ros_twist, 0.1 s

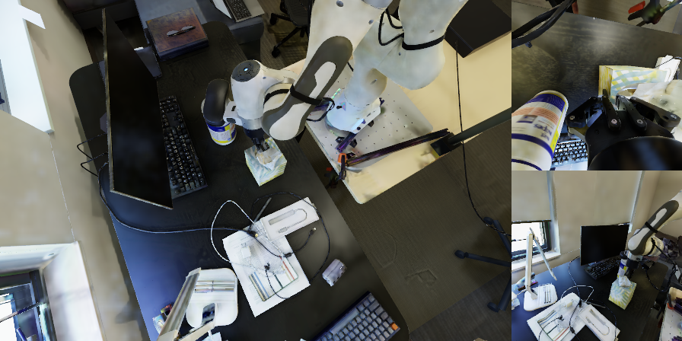R 386 -30 110, -3 19 -98, -2 98 19, 18. Camera 562 235 873, -16 -24 -96, -87 49 2

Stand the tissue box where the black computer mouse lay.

twist: {linear: {x: 0.004, y: 0.003, z: 0.111}, angular: {x: -0.28, y: -0.03, z: 0.02}}
gripper: {position: 0.017}
